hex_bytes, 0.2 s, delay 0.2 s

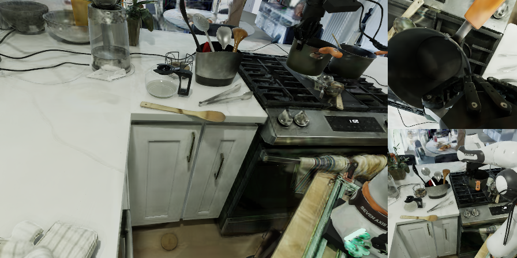R 452 229 861, 9 100 3, -89 9 -44, 4. Camera 445, 9 63 77, 99 -15 0

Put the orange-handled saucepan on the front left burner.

7D48D88E3800800800FF6
